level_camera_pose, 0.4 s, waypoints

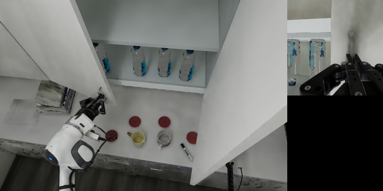R -255 804 460, 35 31 88, -93 1 37, 9. Camera 1408, -6 87 50, 100 7 0
R436701365535531588407501537009

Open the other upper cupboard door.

R424701349538531587408501540000
